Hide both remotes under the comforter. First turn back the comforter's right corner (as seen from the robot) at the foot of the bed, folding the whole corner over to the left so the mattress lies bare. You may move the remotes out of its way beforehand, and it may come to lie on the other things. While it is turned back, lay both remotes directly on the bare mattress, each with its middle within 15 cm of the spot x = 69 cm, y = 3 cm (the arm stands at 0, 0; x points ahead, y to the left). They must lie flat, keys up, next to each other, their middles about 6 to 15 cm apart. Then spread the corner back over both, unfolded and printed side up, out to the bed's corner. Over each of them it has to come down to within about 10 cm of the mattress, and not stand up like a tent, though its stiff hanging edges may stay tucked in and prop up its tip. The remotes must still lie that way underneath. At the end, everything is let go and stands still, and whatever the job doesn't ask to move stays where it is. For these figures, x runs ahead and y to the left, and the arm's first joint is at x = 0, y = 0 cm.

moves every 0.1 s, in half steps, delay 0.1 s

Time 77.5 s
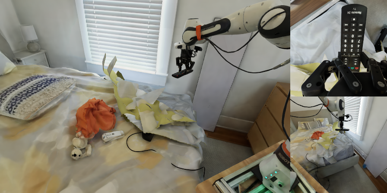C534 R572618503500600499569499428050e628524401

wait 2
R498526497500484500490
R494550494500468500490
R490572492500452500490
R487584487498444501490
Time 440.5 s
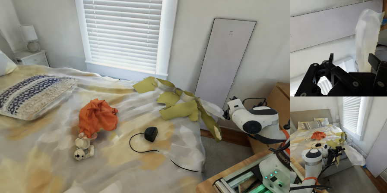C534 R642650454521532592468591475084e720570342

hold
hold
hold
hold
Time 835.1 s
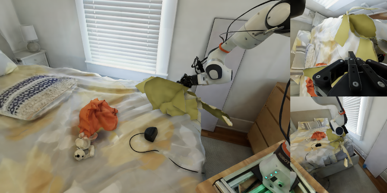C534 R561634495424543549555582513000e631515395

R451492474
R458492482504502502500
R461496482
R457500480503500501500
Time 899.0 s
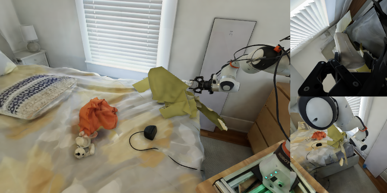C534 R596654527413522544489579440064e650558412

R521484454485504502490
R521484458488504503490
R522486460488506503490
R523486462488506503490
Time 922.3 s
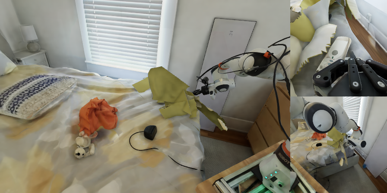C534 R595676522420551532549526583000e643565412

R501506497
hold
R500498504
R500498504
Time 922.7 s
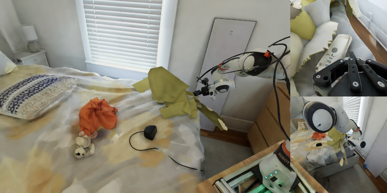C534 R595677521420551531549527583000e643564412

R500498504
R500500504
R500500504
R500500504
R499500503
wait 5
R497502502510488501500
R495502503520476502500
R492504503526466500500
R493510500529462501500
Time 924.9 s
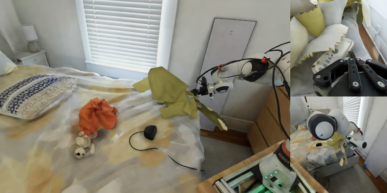C534 R590676521413544524532512594000e643572412

R481508481
R483506480
R483506480
R484504482
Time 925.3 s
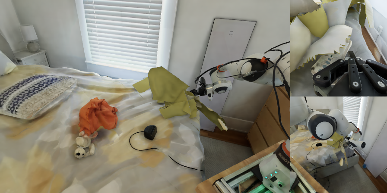C534 R587676519413543523531512594000e642572412

R488502484
R492500486499500494500
R497500488
R498500489
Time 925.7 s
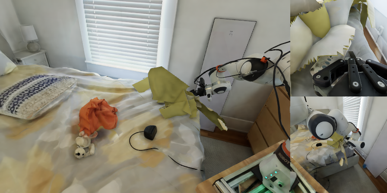C534 R586677519413544522530512595000e642572412

R498500489
R498500489
R498500489
R499500491
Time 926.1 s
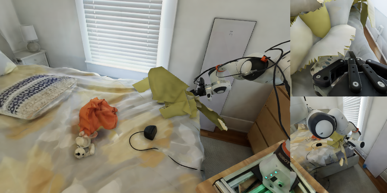C534 R586677518413545522531512594000e642571412

R500502493
R502502496
R503502498
hold
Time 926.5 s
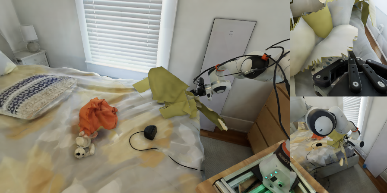C534 R585677517414546522531512594000e641568412

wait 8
R515500505
R530498510
R546496509
R554494507499502503500
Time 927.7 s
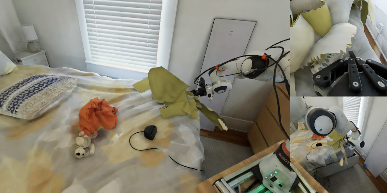C534 R588677518415547523531511594000e642568412

R560492486500508504500
R561490469501514506500
R560488448503516505500
R557484436502520503500
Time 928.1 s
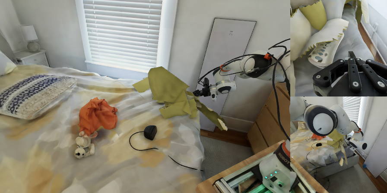C534 R597677518415546527536510593000e646566412

R543482426502518503500
R530478420501516502500
R508480415501510502500
R492482415
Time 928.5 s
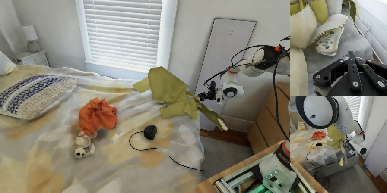C534 R604677510418544536544509589000e651557411

R478484419
R472486428
R475486445
R475488459
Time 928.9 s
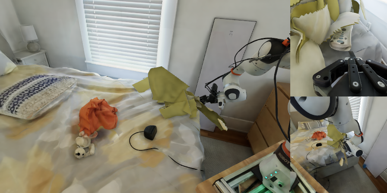C534 R603677500418544537545509589000e653550410

R476490473
R473492479
R477492486
R476494489
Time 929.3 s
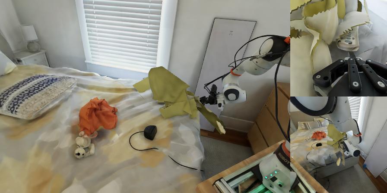C534 R600677496418544537545509589000e653547410

R476494492
R473496491
R471498492
R474498493
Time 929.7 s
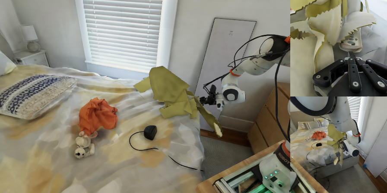C534 R598677495418544537545509589000e653547410

R478496495
R481496496
R481496496
R482496494
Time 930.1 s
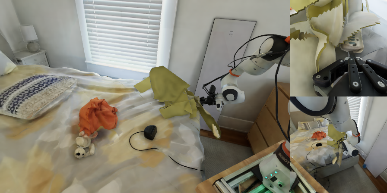C534 R597677495418544538546509588000e652547410

R482496494
R483496496
R485496495
R491498496
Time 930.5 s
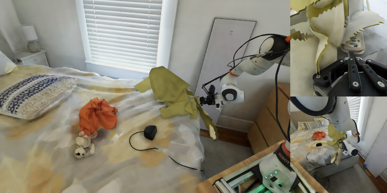C534 R596677495419544537546509589000e652547410

R496498498
hold
hold
hold
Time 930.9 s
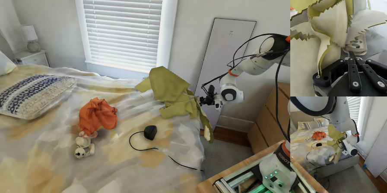C534 R595677494418544537545509589000e652547410

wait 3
R499500503500486500500
R497500502500470500500
R494500506500466500500
R496508512497470499500
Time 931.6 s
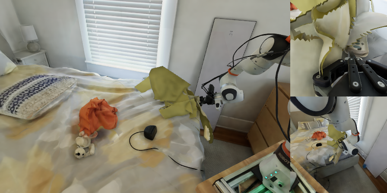C534 R594675494416543532539508592000e652547410

R494518518496480498500
R493522519494486499500
R491524520494488499500
R490522518494490499500
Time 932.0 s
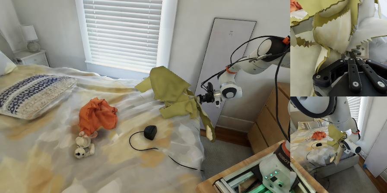C534 R592674495413543525531507595000e651549410

R491522520494492499500
R491520520494492499500
R493520516494492499500
R495518515494492499500
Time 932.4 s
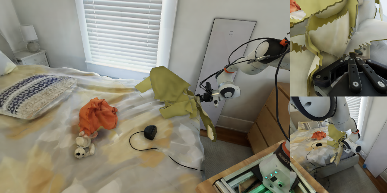C534 R590674497413543524530507595000e650551411

R495518515494492499500
R497518514494492499500
R500520512495492496500
R504520507495494496500
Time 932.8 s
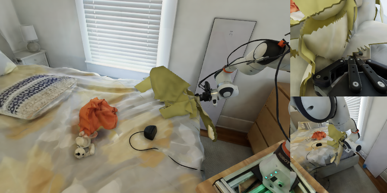C534 R588674499412542523529507596000e649552411

R506520506495494496500
R508518505493494497500
R508518505493494497500
R508516505
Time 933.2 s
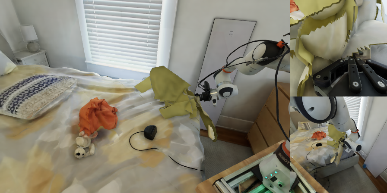C534 R588675499412543521527508596000e648553411

R505512504
R502506503
hold
hold
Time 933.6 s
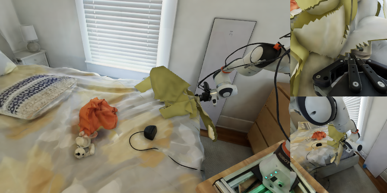C534 R589677500413545519526510596000e647555412

hold
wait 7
R515494498
R530490495
R542484492
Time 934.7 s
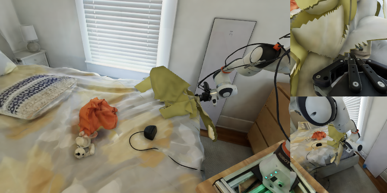C534 R589677500413545519526510596000e647556412

R550480493
R556474496498506504500
R558470499494512506500
R563462506489520512500
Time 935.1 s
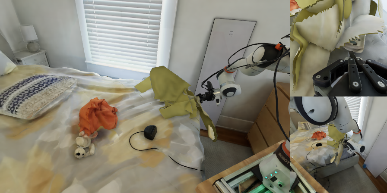C534 R596676501413544520527510596000e650555411

R566456515483528515500
R558452525479532520500
R548450531476536522500
R529456531468532525500
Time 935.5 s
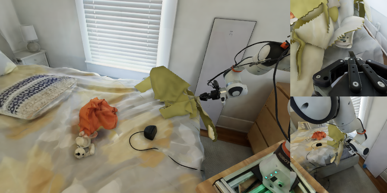C534 R606671504413541527537520591000e655553410

R513462528464528525500
R500466531462526526500
R494468536460526527500
R493470542460526527500
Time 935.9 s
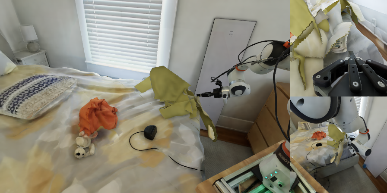C534 R609667507412537530544541580000e657552410

R493472545460526527500
R497482537473520521500
R496486535475518520500
R496490535477518519500
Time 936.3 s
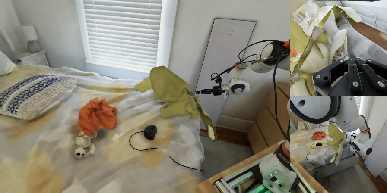C534 R608663511411534532546559566000e657552410

R496492535477518519500
R496496531486514516500
R496496531486514516500
R496494531486514516500
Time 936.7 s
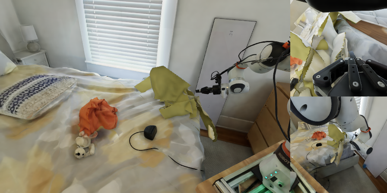C534 R608661513411532532545569556000e657553410

R497492533483516515500
R498492534483516515500
R499494529489512512500
R499498524495510510500
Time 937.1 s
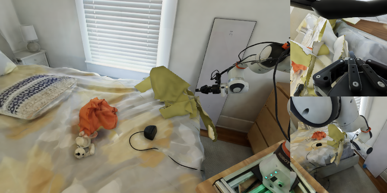C534 R607660515411531534544576547000e657554410

R498500520500508507500
R499502517501508506500
R499500517501506506500
R499500517501506506500
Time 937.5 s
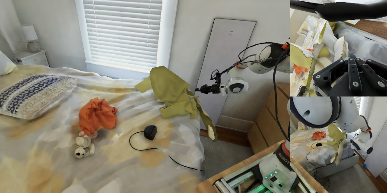C534 R607660516411530534543578545000e657555410

R500500514502506503500
R501502509
R501502506
R504500502
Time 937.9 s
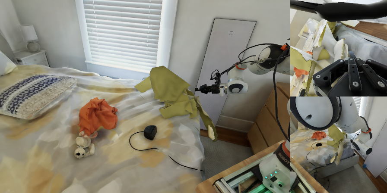C534 R607660518411528536543579544000e657556410

hold
hold
hold
hold
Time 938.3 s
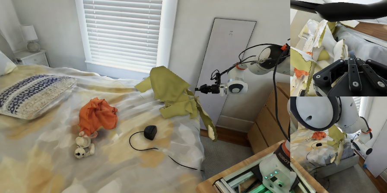C534 R607660518411527537543579544000e657557410

hold
hold
R493512500511492491500
R488522503523484483500
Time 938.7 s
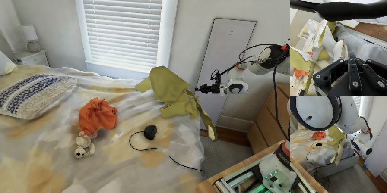C534 R607660518411527537543578545000e657557410

R483532503533478477500
R480542506535474473500
R478548507539472471500
R479552508538472469500
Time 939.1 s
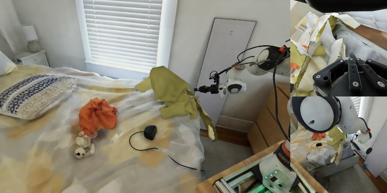C534 R606662519411529535545566560000e656559411

R481552507539470468500
R481552507539470468500
R481548507539470468500
R480546506539470468500
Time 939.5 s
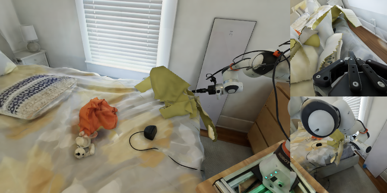C534 R603668520411534531544546577000e653565411

R472544501531474474500
R466542498522478479500
R458538493517480482500
R456534490515482486500
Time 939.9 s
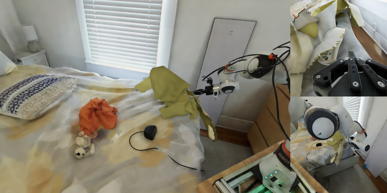C534 R598672521412538528540528587000e649569412

R455532488513484487500
R457528487511484488500
R470522490508488490500
R476518492505490492500
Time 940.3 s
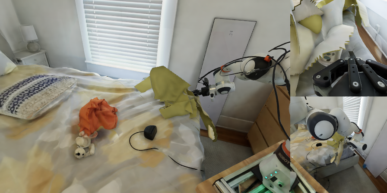C534 R591675519412540526535520591000e646571412

R479514492503492493500
R480512491501494494500
R478512490500494493500
R476512489499496494500
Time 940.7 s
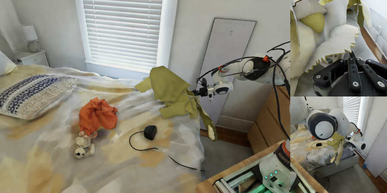C534 R588676519412540525534517592000e644571412

R475510487499496494500
R482510486498496497500
R483510485
R483508485
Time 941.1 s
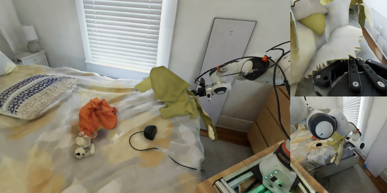C534 R585676519412541525534517593000e643571412

R485508483
R485508483
R488508484
R489508483
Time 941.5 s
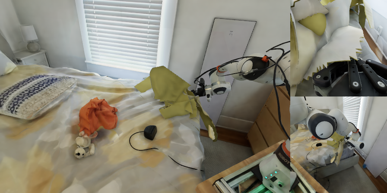C534 R585676519412541525534517593000e643571412

R490508485
R490508485
R494506487
R498504489
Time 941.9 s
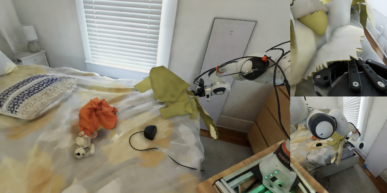C534 R583677518412541524533517593000e642571412

R501500494
R505498497
R506496499
R504496500
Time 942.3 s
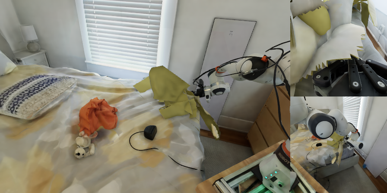C534 R583678517412542523533517593000e642571412

R506496501
R504496502
R502498503
hold
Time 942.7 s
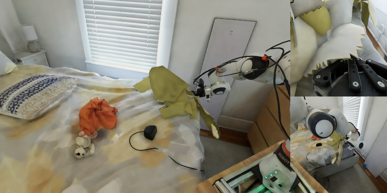C534 R583677517412542523532517593000e642570412

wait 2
R517498504
R533498508
R548494512
R556490514
R566482511499504506500
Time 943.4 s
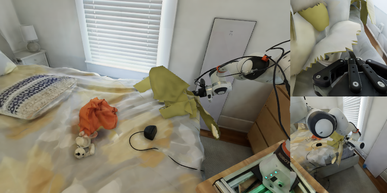C534 R588678517413544523533516593000e643570412

R573476507497508507500
R579470498494512509500
R582464489492514510500
R584458480490516511500
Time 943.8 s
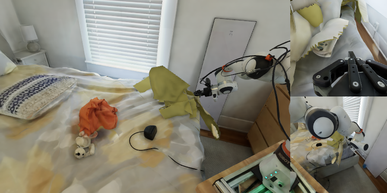C534 R599676518414544526536517592000e648568412

R582454477490518511500
R555460482494514509500
R546452476493512511500
R543444471491512515500
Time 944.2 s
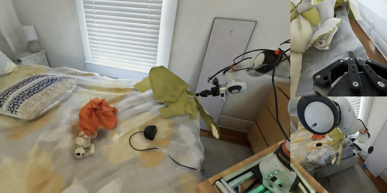C534 R612672516415544530542521588000e655561411

R545432462489512516500
R550422459487512520500
R535434469489510516500
R519452481494508513500
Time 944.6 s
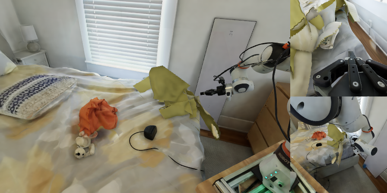C534 R619665511414541530544528586000e659553409

R500470493496506509500
R489482497498506508500
R488488503500504507500
R490488506500504507500
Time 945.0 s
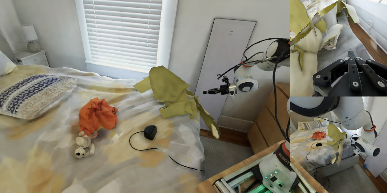C534 R621662509414540531544531584000e661548408

R493490507500504504500
R495492508
R496494505
R499496503
